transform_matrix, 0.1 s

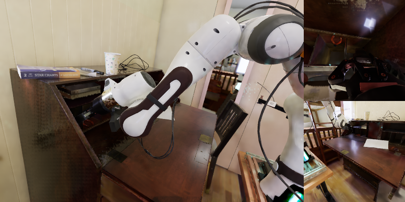R 799 185 106, 76 11 -64, -16 99 -3, 51. Camera 347 590 417, 33 -88 -33, -91 -40 15
matrix: -0.624 -0.160 0.765 0.799 -0.121 0.987 0.107 0.185 -0.772 -0.026 -0.636 0.106; gripper: 0.051

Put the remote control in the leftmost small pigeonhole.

matrix: -0.611 -0.142 0.779 0.839 -0.087 0.990 0.112 0.186 -0.787 0.001 -0.617 0.085; gripper: 0.010
